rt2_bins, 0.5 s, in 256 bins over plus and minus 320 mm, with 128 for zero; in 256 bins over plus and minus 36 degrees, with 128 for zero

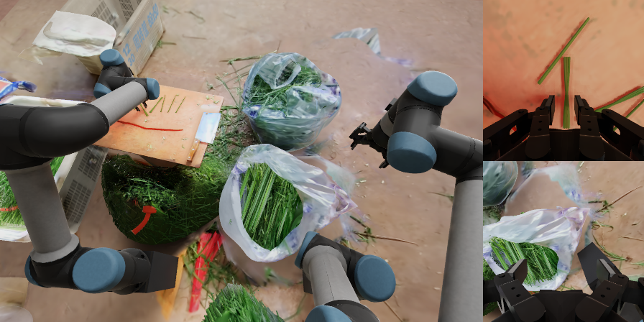R 329 -386 704, -2 -1 -100, -65 -76 2, 85. L 710 479 419, 0 0 -100, 58 -81 0, 26. Camera -1 -30 1369, 42 2 -91, 3 -100 -1

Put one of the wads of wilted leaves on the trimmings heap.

0 128 128 128 128 128 128 0 128 128 126 128 128 128 176
